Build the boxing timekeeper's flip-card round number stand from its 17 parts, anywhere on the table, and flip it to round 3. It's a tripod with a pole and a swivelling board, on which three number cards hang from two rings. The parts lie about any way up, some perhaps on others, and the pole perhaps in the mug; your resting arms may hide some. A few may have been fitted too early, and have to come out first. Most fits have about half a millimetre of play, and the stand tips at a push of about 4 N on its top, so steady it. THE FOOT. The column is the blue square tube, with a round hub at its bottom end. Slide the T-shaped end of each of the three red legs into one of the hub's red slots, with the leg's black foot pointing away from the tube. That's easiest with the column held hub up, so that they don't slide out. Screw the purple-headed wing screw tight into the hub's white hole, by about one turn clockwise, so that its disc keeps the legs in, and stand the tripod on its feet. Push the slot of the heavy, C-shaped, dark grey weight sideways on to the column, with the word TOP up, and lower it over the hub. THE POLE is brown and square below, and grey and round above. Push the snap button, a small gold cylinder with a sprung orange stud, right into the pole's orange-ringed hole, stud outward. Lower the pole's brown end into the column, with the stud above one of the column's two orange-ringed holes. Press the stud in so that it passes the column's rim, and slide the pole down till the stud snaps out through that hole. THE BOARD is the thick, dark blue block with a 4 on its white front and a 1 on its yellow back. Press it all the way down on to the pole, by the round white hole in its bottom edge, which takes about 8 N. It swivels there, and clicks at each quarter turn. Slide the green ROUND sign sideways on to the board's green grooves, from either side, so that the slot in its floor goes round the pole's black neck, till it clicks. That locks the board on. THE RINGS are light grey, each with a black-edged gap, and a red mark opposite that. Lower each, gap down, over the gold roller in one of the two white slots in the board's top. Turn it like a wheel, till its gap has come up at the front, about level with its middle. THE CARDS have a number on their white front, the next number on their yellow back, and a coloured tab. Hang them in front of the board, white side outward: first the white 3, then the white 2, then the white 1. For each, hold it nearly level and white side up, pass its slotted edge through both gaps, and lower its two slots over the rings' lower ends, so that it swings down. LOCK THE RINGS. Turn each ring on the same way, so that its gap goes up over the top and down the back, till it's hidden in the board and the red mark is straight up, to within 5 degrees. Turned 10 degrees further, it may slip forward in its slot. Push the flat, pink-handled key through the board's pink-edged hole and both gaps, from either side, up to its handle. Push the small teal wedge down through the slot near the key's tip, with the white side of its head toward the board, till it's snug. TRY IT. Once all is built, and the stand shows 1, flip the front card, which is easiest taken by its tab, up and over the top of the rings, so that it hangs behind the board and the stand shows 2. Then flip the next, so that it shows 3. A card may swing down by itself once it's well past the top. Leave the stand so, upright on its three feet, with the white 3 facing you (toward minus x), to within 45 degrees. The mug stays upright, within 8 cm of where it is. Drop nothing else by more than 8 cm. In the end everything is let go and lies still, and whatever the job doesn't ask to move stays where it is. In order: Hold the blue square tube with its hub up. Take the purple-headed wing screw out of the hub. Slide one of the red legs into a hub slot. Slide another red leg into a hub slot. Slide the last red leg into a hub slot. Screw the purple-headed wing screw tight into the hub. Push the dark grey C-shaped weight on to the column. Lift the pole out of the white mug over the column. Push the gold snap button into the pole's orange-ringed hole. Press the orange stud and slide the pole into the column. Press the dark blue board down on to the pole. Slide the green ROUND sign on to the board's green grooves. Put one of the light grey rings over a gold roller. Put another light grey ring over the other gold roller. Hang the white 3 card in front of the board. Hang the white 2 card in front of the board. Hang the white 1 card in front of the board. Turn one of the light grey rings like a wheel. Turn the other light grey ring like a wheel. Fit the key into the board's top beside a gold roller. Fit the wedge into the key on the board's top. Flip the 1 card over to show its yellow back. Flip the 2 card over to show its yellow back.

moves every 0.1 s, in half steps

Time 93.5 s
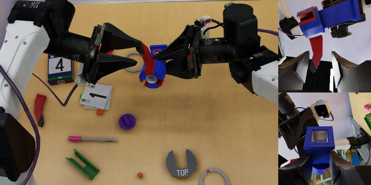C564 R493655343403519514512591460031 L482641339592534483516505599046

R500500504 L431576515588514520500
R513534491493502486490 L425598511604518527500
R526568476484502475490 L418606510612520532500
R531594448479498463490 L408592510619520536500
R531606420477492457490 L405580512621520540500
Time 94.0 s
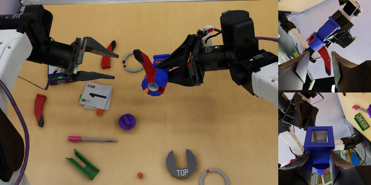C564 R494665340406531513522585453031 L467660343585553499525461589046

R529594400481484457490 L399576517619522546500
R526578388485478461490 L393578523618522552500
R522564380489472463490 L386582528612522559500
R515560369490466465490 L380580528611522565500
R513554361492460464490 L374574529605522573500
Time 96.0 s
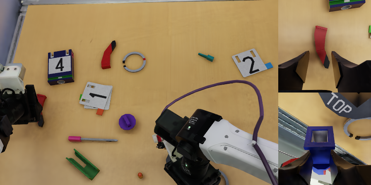C564 R514700272491594468576527559031 L402701340504569572600497498046

R577484479512410471490 L498502504505504510500
R574480491514410471490 L500502504505504510500
R569476505514410469490 L498502502505502508500
R567476513516410467490 L500502500504502506500
R562474524518410463490
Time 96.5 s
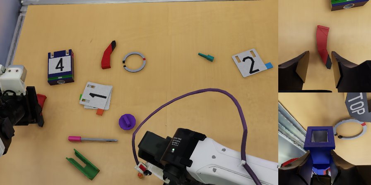C564 R518699274509599486539510592031 L401702340502568573600500497046

R558472532519410461490 L502494504
R551468543521410458490 L502492504
R543466549523410456490 L502494502
R536460560527410454490 L500494500
R528458564529410450490 L500496500
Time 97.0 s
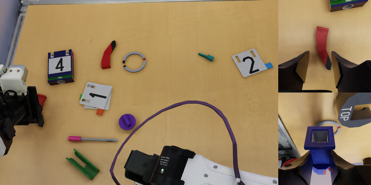C564 R517696281517598511492490599031 L402702340502567574600501496046

R519452573533410448490 L500496500
R509448578536410443490 L500496500
R500440584540412441490 L500496500
R488434589546414439490
R476422592552418436490
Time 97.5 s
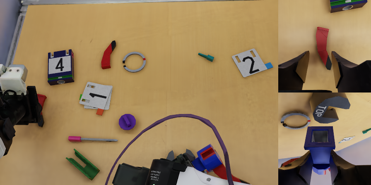C564 R511689292518590539447476581031 L402701340502567574600502496046

R468412594558422434490
R464398593561426430490
R460388591567432427490
R462376587571440423490
R461370581573448421490
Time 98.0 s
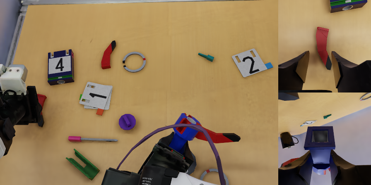C564 R502675304515571569416473547031 L402701340502567574600502496046

R471374572569462423490
R478378564567472427490
R487394551558482438490
R495406542552490444490
R500426530541496455490
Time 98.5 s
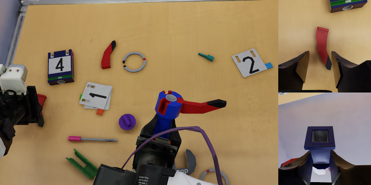C564 R496663312515550585405483526031 L402701340502567574600502496046

R506440524535500462490
R509452519530502468490
R511458515528504470490
R511462513526504470490
R513462513526504470490
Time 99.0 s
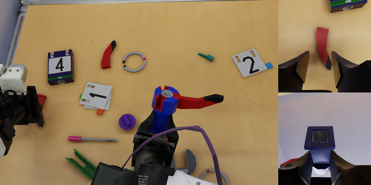C564 R495661313515546587404487524031 L402701340502567574600502496046

R513464511524504472490
R515464509523504478490
R515464507519504485490
R510466503517504491490
R508472503516504495490
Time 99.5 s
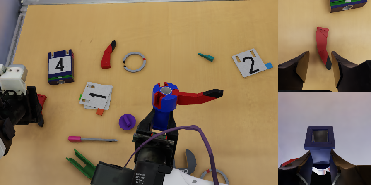C564 R497658315520539590403495524031 L402701340502567574600501496046

R506480502512504497490
R504490500508502499490
hold
hold
R500504498
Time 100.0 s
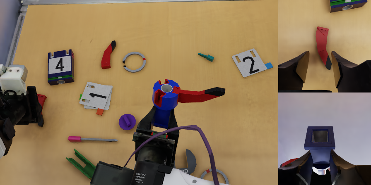C564 R497656315522534591403496525031 L402701340502567574600501496046

R500506498
R500506498
R500506500
R498506500
R498504500
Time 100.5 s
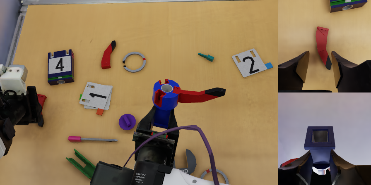C564 R497656315521534592403494525031 L402701340502567574600501496046

R500506498
R500506498
R500506498
R500506500 L499512514500498498500
R500504500 L500522526500498496500
R500504500 L498526530
L498524534
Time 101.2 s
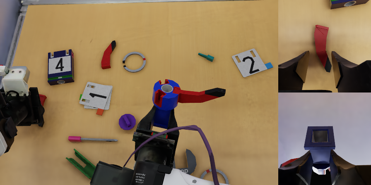C564 R497656315521534592403494525031 L402706340503570572600499497046

L498510536506498502500
L497502540508500503500
L494498534508498503500
L492500531506498504500
L492498529506498504500
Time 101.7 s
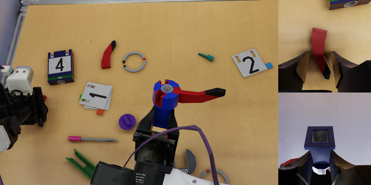C564 R497656315521534592403494525031 L403710342504570571600498497046

L494502526504498504500
L494506524
L494504524
L493502520
L493502517
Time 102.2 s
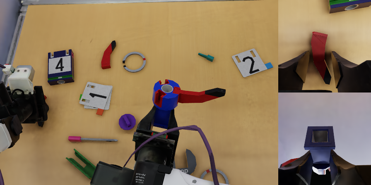C564 R497656315521534592403494525031 L403711344504569572600498496046

L495502512
L495502512
L495502510
L495502510
L495502510
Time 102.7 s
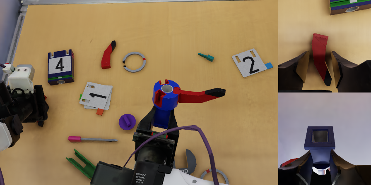C564 R497656315521534591403494525031 L402711345503569573600499497046

L496502506
hold
hold
hold
L500502498498500498465
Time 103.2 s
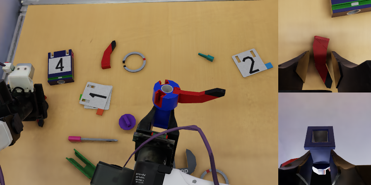C564 R497656315521535591403494525031 L402711346502568573600499498042

L500502498498500498465
L500502498498500498474
L500502496498500500488
L500502496498500500487
L500502496498500500487
L500502496
L500502496
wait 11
L507488485494500496490
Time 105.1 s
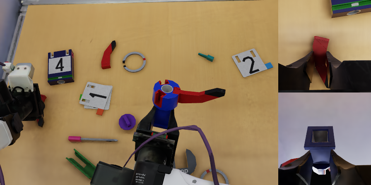C564 R497656315521535591403494525031 L402711346502569573600499498024

L510476475487500493490
L524448470485502487490
L532422474491502481490
L555384486498504468490
L576352499509504457490
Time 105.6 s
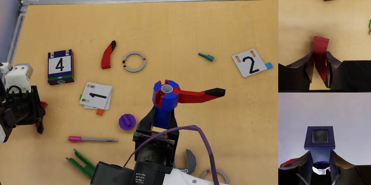C564 R497656315521535591403494525031 L406704338508578562599490499024

L596336503512504447490
L612336500512506439490
L622346492504508434490
L625352487499508430490
L629354483493510430490
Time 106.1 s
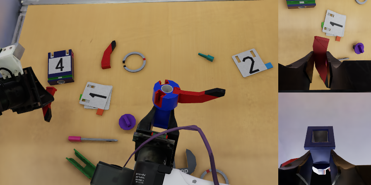C564 R497656315521535591403494525031 L423680337532573561592460500024

L631352481491510428490
L631350479487512429490
L633350477483512429490
L632356473477512427490
L634362471471514428490
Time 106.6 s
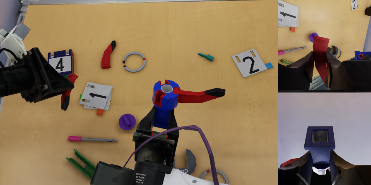C564 R497656315521535591403494525031 L444657333558564550572431503024

L634370471461516428490
L634372469457518431490
L634370467453520433490
L634370463449520433490
L634370459444524436490
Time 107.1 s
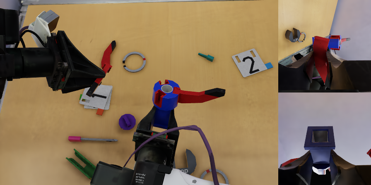C564 R497656315521535591403494525031 L465641329578554530551416519024

L634372459440526438490
L631386455440530444490
L627400449442532448490
L597440449457530459490
L569470453476526466490
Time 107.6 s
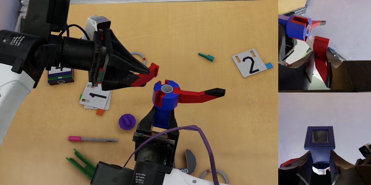C564 R497656315521535591403494525031 L490629320592539499535419547024

L532498464488518475490
L512518467493512480490
L502492474503508482490
L500468476511510479490
R502492500 L501460478511510481490
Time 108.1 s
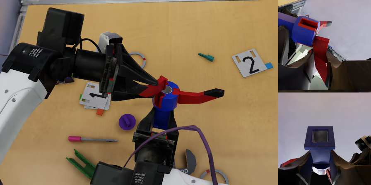C564 R497657315521536591403495525031 L493636318593537494534423554024

R502492500 L501462482511510483490
R502492500 L501462482511510483490
R502492500 L501462482511510483490
R502492500 L501462482511508483490
R502492500 L501466484509508485490
R502492500 L501478488505506490490
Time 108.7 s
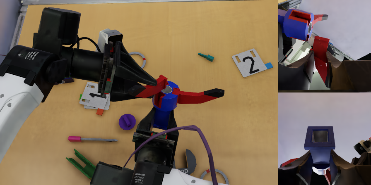C564 R497657315521536591403495525031 L492632315595531493531418549024

R502492500 L502492496502504494490
R502494500 L502502502
R502496500 L502508504
L502508504
L502510504
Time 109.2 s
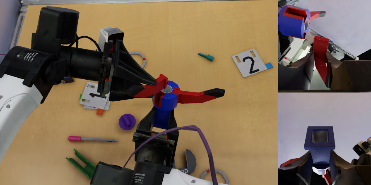C564 R497657315522535591403495525031 L493630315595529492529417547024

L502510504
L500508504
L500506504
L500506504
L500506504
L500506504
L498512502
L494516502496498502490
L492518501
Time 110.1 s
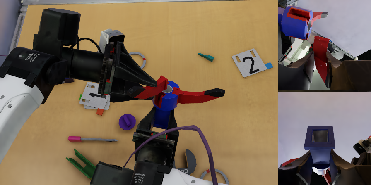C564 R497657315522535591403495525031 L493632315595529491530418549024

L492518501
L494514498
L494512496
L494508496
L494504498
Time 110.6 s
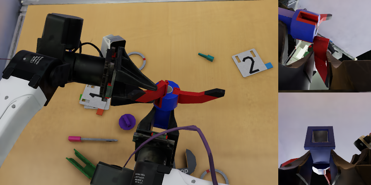C564 R497657315522535591403495525031 L493635314595529490530419551024

L494502496
L494500496
L494500496
L494500496
L494500496
L494500496
